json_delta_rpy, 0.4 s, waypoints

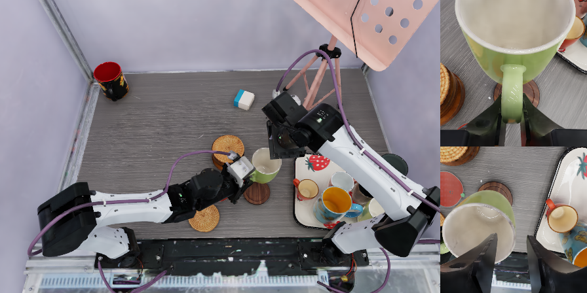R 223 -139 228, 45 6 -89, 9 -100 -3, 33. L 184 -56 142, 53 -79 -31, -83 -55 0, 14. Camera -172 10 951, 50 2 -86, -1 -100 -2

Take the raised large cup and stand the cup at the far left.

{"right": {"position": {"x": -39.2, "y": -88.4, "z": 33.8}, "rotation": {"roll": -0.6, "pitch": 2.3, "yaw": -17.3}, "grip": 0.39}, "left": {"position": {"x": 21.6, "y": 6.1, "z": -0.5}, "rotation": {"roll": 1.1, "pitch": 0.9, "yaw": 1.9}, "grip": 0.00}}
